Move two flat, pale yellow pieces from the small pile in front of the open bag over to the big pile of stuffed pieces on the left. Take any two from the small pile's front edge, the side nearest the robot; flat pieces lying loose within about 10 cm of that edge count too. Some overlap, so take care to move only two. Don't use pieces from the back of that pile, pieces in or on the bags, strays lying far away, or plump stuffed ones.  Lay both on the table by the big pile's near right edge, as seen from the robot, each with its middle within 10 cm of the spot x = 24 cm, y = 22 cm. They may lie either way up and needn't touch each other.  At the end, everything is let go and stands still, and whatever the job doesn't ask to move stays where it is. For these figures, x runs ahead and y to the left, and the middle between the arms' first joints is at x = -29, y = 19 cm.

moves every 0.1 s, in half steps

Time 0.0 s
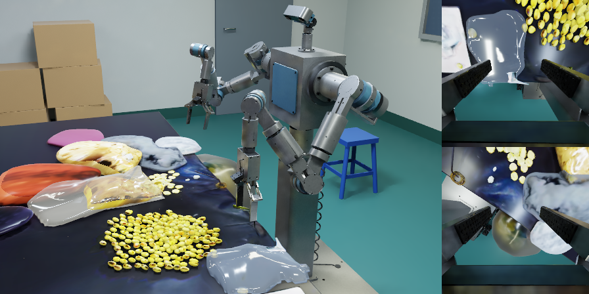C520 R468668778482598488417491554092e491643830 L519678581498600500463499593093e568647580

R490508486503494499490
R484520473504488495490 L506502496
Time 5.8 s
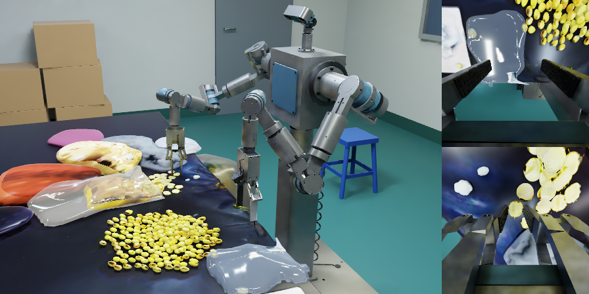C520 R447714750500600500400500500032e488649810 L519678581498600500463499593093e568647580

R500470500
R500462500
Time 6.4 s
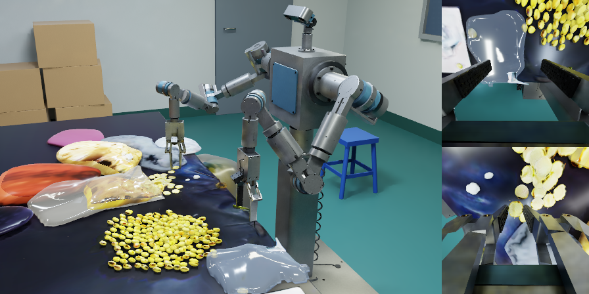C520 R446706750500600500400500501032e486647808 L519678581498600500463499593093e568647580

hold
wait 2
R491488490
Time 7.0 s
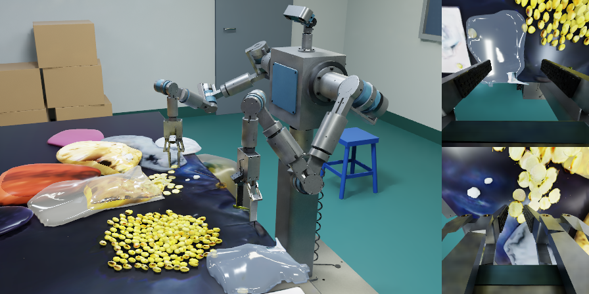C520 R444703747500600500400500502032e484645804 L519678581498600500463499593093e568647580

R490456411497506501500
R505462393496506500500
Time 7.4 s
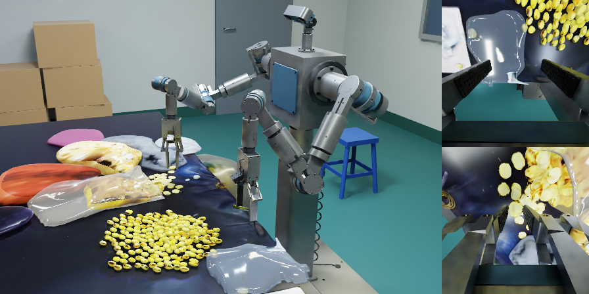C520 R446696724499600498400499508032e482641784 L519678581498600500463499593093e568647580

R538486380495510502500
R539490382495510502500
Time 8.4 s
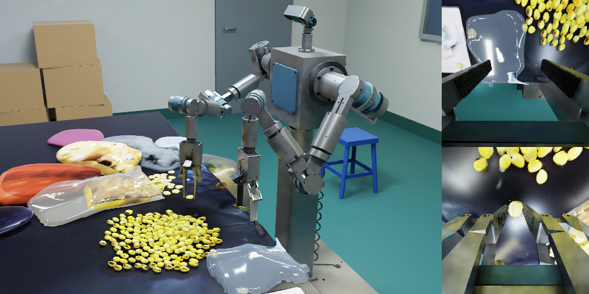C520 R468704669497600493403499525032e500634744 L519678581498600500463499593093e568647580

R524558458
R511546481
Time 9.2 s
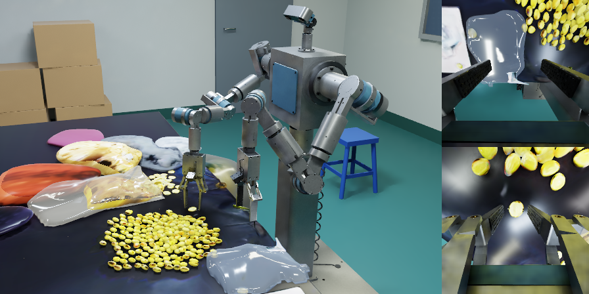C520 R471714664496600492403499525050e504634741 L519678581498600500463499593093e568647580

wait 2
R499482502
R499464502
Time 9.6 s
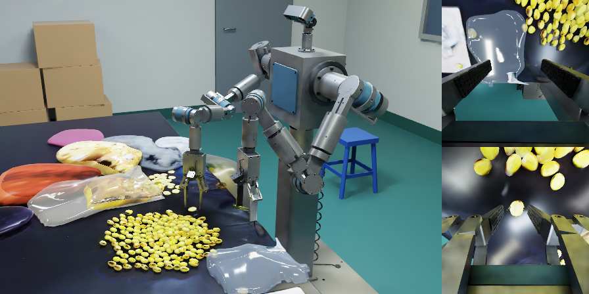C520 R471712664496600493403498525050e504634741 L519678581498600500463499593093e568647580

R488438521501504498500
R478416541503506499500
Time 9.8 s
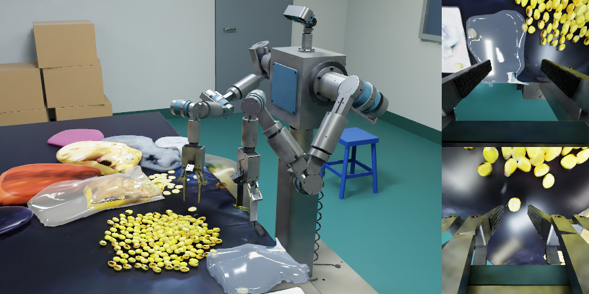C520 R470704667497600493404499526050e502633742 L519678581498600500463499593093e568647580

R466428568504508500500
R455446588503510497500
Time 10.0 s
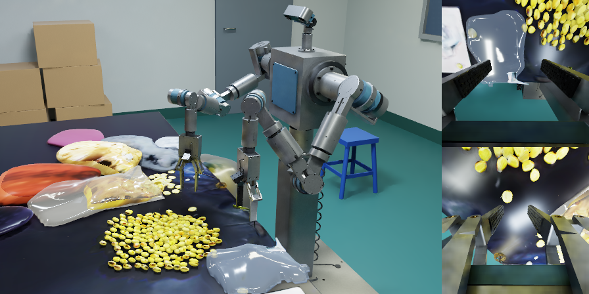C520 R465696675497600495404498529050e497633746 L519678581498600500463499593093e568647580

R449470598503512497500
R446492606505512498500
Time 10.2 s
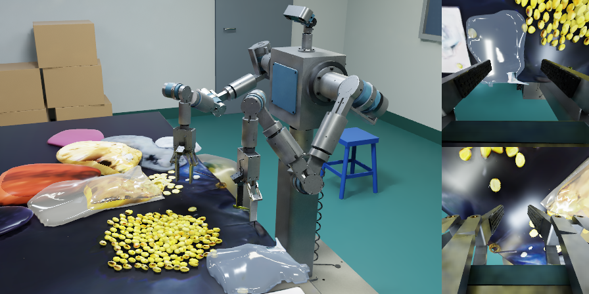C520 R460693686498600496406499534050e493634752 L519678581498600500463499593093e568647580

R450518601506512496500
R452534595504512495500
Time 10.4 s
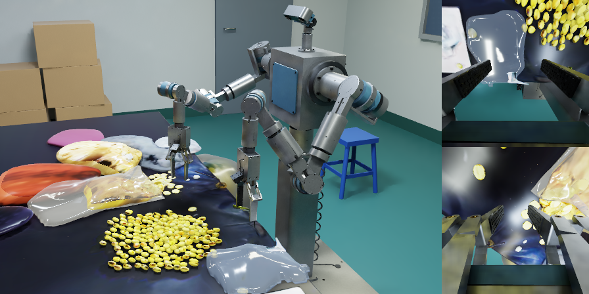C520 R454696696499600498408500538050e491637758 L519678581498600500463499593093e568647580

R468546569503508497500e502534539
R479554545503506499500e513532522
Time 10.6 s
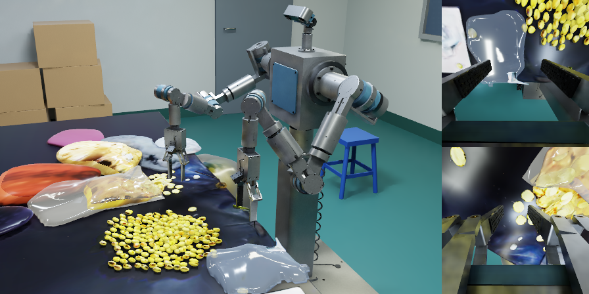C520 R451700703500600499409500541050e490640762 L519678581498600500463499593093e568647580

R489542524
R497530509
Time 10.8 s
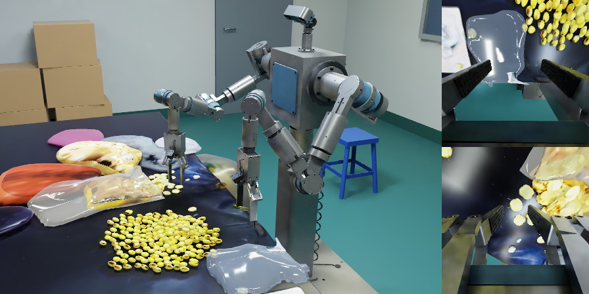C520 R450705705500600500409501542050e492643764 L519678581498600500463499593093e568647580

R499516502
hold
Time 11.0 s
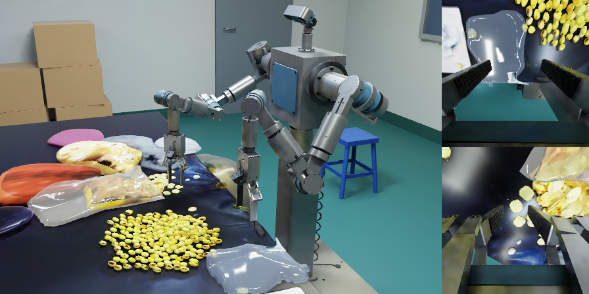C520 R450706705500600499409501542050e492643764 L519678581498600500463499593093e568647580

hold
hold
R500516500
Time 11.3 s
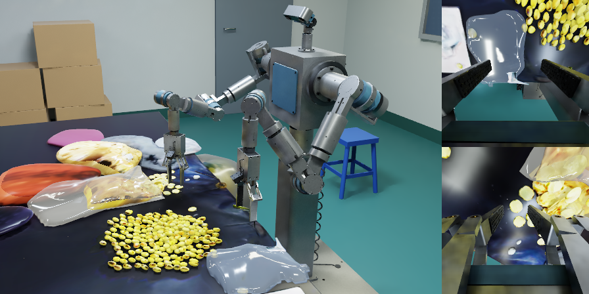C520 R450707705500600499409501542050e492643764 L519678581498600500463499593093e568647580

R500534500
R500538500
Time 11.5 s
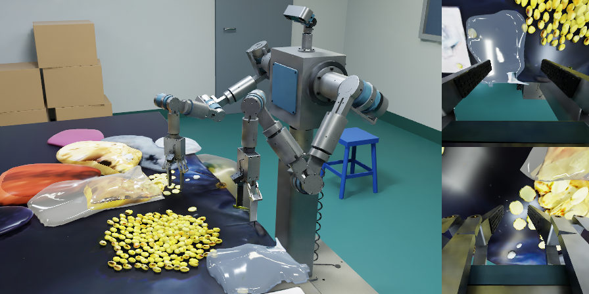C520 R450711705500600499409501542050e493645765 L519678581498600500463499593093e568647580

R500538500
R500526500
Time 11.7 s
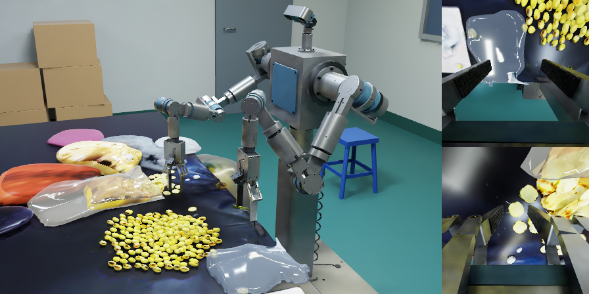C520 R450714705500600499409501542050e494646765 L519678581498600500463499593093e568647580

R499516502
R500508500
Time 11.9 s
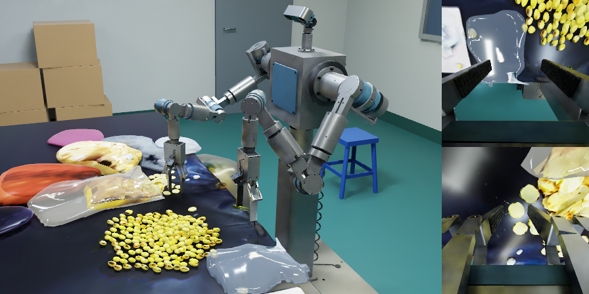C520 R450715705500600499409501542050e494646765 L519678581498600500463499593093e568647580

Re507502492
hold
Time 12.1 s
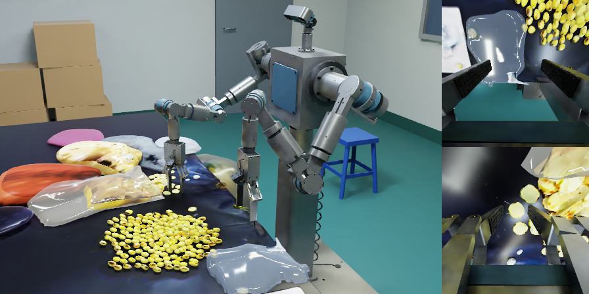C520 R450715704500600499409501542050e495646764 L519678581498600500463499593093e568647580

hold
hold
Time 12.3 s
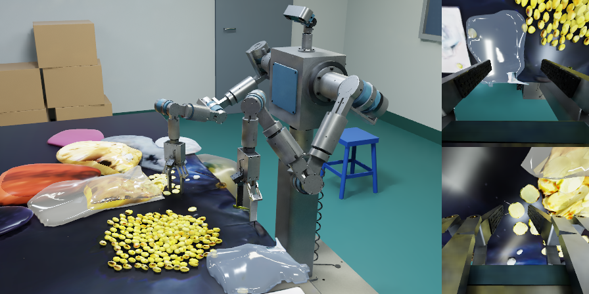C520 R450715704500600499409501542050e495646764 L519678581498600500463499593093e568647580

hold
R499496502500500500495
R500490500500500500495
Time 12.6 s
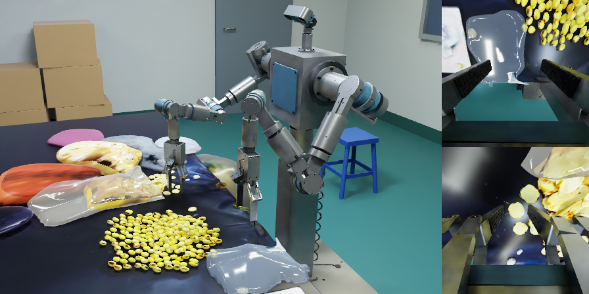C520 R450715705500600499409501542048e495646764 L519678581498600500463499593093e568647580

R500494500500500500492
R500498500500500500492
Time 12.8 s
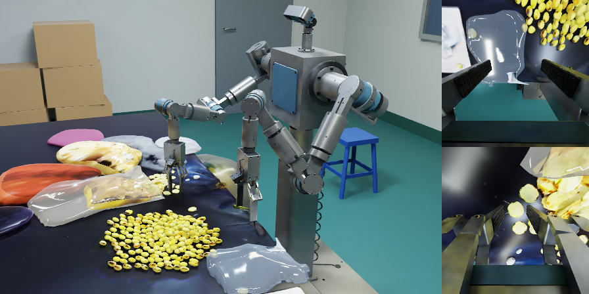C520 R450715705500600499409500542043e495646764 L519678581498600500463499593093e568647580

R502500501500500500492
R500500500500500500492
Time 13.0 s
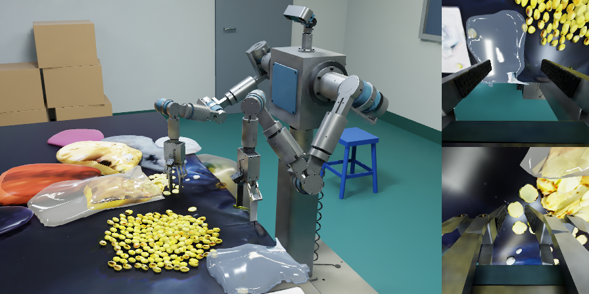C520 R450715705500600499409500542037e495646764 L519678581498600500463499593093e568647580

R500500500500500500492
R500500500500500500492
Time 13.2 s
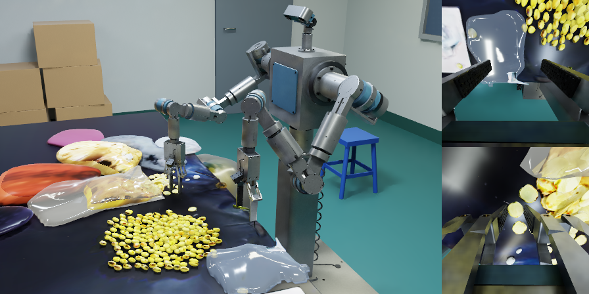C520 R450715705500600499409500542033e495646764 L519678581498600500463499593093e568647580

R500500500500500500492
R500500500500500500492
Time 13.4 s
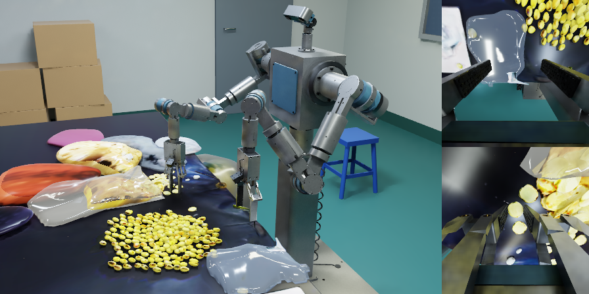C520 R450715705500600499409500542031e495646764 L519678581498600500463499593093e568647580

R500500500500500500492
R500500500500500500495
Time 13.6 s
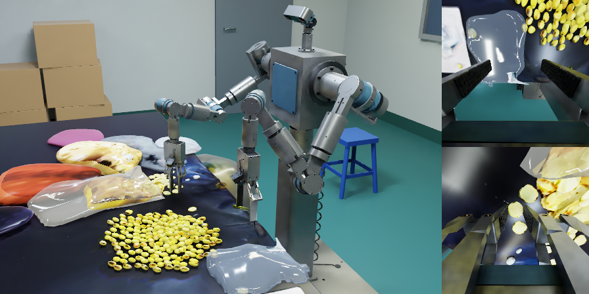C520 R450715705500600499409500542030e495646764 L519678581498600500463499593093e568647580

R500500500500500500495
R500492500500500500506
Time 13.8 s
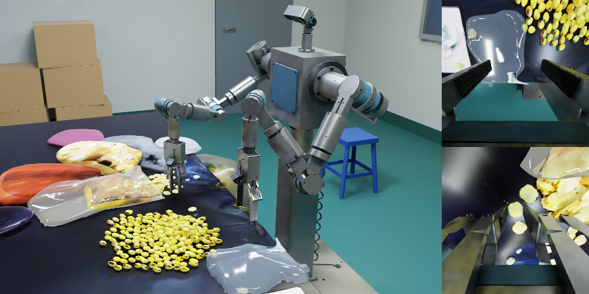C520 R450715705500600499409500542030e495646764 L519678581498600500463499593093e568647580

R500484500
R500470500
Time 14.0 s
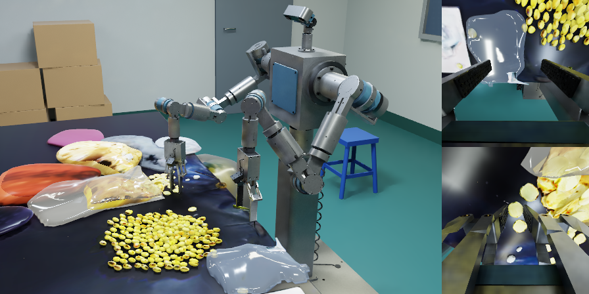C520 R450713705500600500409501541030e495646764 L519678581498600500463499593093e568647580

R500462500
R498468499
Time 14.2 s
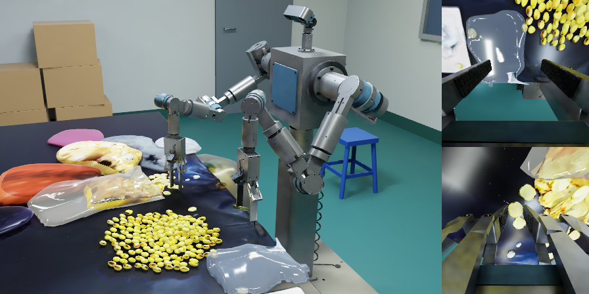C520 R450709705500600500409501541030e494644764 L519678581498600500463499593093e568647580

R498476499
R500488500e504498489
